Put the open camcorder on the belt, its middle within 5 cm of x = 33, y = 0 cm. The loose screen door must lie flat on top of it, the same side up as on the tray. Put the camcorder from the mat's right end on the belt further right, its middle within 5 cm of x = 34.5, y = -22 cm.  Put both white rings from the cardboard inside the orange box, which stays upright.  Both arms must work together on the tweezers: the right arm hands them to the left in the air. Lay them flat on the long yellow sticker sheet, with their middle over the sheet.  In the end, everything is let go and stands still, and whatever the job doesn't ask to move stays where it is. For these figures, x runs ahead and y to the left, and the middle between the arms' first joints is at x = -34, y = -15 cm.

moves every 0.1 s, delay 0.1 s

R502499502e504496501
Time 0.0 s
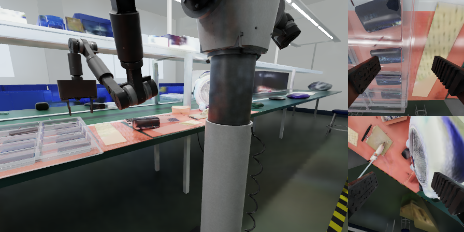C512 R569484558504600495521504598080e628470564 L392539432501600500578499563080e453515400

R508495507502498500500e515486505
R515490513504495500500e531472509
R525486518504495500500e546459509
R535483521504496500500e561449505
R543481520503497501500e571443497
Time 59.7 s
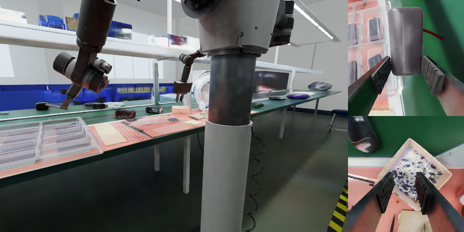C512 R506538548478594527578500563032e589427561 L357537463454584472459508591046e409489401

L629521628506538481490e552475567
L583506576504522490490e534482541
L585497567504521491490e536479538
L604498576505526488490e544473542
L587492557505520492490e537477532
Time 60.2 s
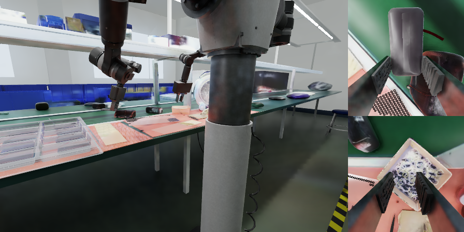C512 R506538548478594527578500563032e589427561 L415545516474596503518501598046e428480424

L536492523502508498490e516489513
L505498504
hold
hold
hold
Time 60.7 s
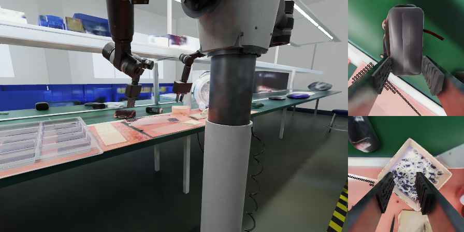C512 R506538548478594527578500563032e589427561 L424543522476597506525500597046e436475431

hold
L500505500
L500509500
L500510499
L501508500
L501506500
L501506500
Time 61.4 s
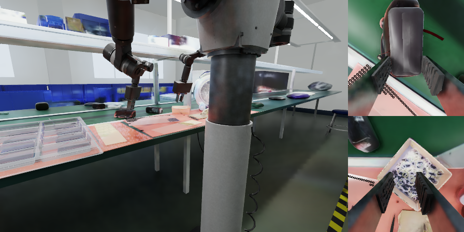C512 R506538548478594527578500563032e589427561 L424547522476597506524500597046e436476431

L500504500500500500515
L500501499500500500515e503505499
L500500500500500500510e503504499
L502501500
hold
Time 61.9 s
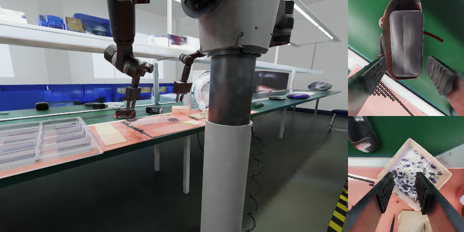C512 R506538548478594527578500563032e589427561 L423548522475597506524500597060e437477431

hold
L500495500
L500488500
L500486500
L499485501
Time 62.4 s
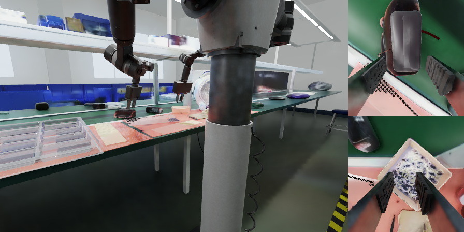C512 R506538548478594527578500563032e589427561 L424545522476597506525500597060e437476431

L499490501
L500495501
hold
hold
hold
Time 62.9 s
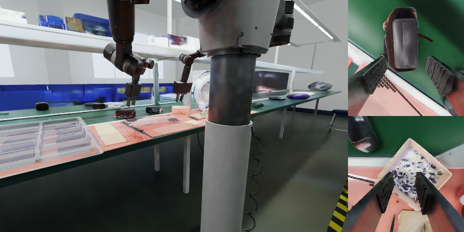C512 R506538548478594527578500563032e589427561 L424542522476597506525500597060e437475431

hold
Re501500500
R501501499500498499500e501500500
R501501498500496499500e500500500
R501501497500495498500e500500500
R502502496500494497500e499500500
R502502496500492497500e499500499
R502502496501490497500e499500500
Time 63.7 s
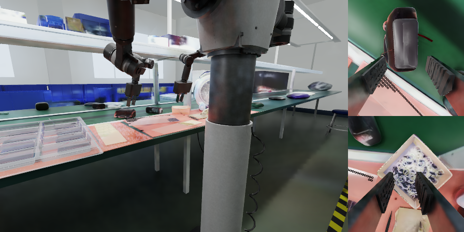C512 R507538546479595524570497572032e589427561 L424542522476597506525500597060e437475431

R503503495501489496500e498500499
R503503493501488495500e498500499
R503503493501487495500e498500499
R503503492500485495500e498499499
R504503492500484495500e499499499
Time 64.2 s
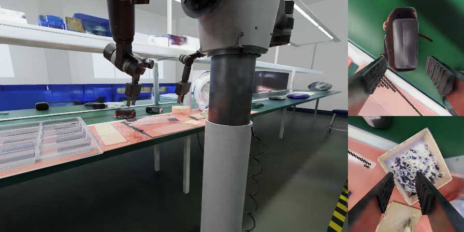C512 R508540543482596522552491585032e588427561 L424542522476597506525500597060e437475431

R504503491500484495500e498499499
R505503490500483495500e497499499
R505503491501481495500e497500499
R504503491500480494500e497500498
R504504489500480494500e496500498
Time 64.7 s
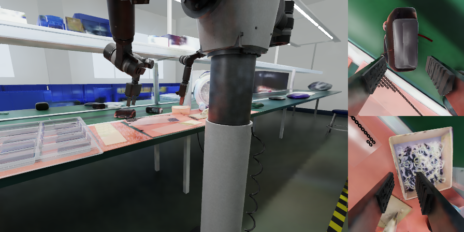C512 R511541538485598516518486597032e587427560 L424542522476597506525500597060e437475431

R505504489500479495500e496500498
R506503488499478495500e497499499
R505503489499478495500e497499498
R505503489499478495500e496500498
R505503489499477495500e496500498
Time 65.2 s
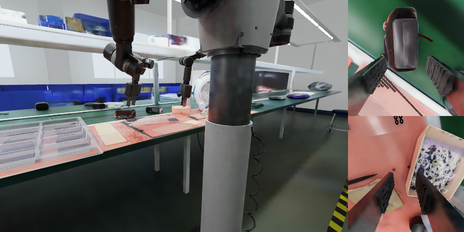C512 R514543531490599510475488596032e586426559 L424542522476597506525500597060e437475431

R505502489499477496500e497500498
R505502489498478496500e497499498
R505503489498477496500e496499498
R505502489498477497500e496500498
R506502489498477497500e497500498
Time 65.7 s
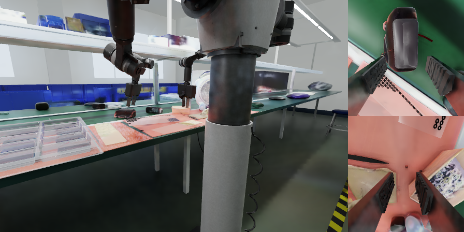C512 R517544525495600503434494575032e584426559 L424542522476597506525500597060e437475431

R505502489498477497500e497500498
R505501489497478498500e496500498
R505501489497478498500e497499498
R505501490498479498500e496500498
R504501490497479499500e497500498
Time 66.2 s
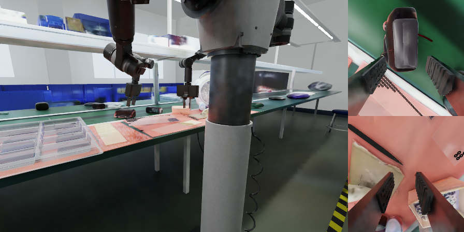C512 R519545519499600497408500539032e582426558 L424542522476597506525500597060e437475431

R504501490497479499500e497499498
R505501491497480499500e497500498
R504501491497481499500e497500498
R504500492497482499500e497499498
R503500491497483500500e497499498
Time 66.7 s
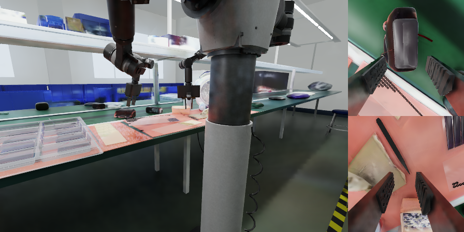C512 R522546514503600492400503500032e581426557 L424542522476597506525500597060e437475431

R503500493497485500500e498499499
R503500493497485500500e498500499
R503500494497486500500e498500499
R503500494497487500500e498500499
R502501495498489501500e498500499
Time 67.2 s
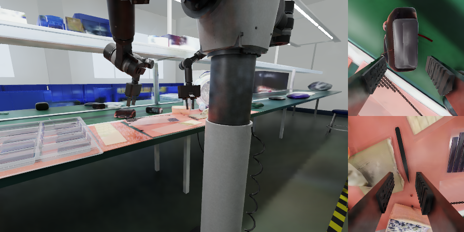C512 R524545509507599487405502468032e580425556 L424542522476597506525500597060e437475431

R502500495498490501500e499499499
R502500496498491500500e499500499
R501500497499493500500e499500499
R501500498499495500500e499500499
R501500498499496500500e500499500
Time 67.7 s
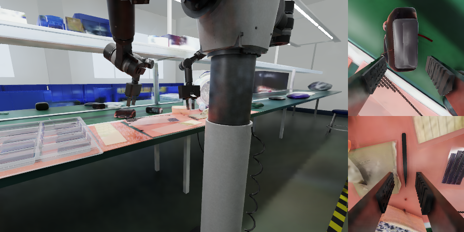C512 R524545508508599485411500455032e579425556 L424542522476597506525500597060e437475431

Re500500500
Re500500500
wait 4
R500504500500500501494
R500508500500500501494
R500508500500500500495
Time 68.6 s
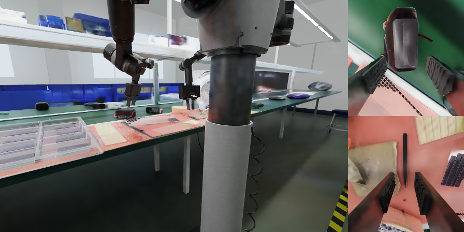C512 R524546507507599485412499453028e579425556 L424542522476597506525500597060e437475431

R500508499
R501507499
R501507499
R500506499
R500505500
